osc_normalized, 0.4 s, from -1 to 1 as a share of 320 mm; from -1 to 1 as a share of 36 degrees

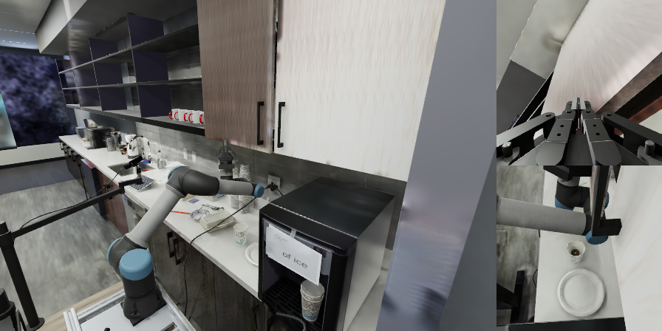R 646 203 606, 22 27 94, 78 -62 0, 1. Camera -248 -848 890, 69 66 -29, 69 -72 0

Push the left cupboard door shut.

[0.011, -0.003, 0.001, -0.006, 0.011, -0.005, 1.00]
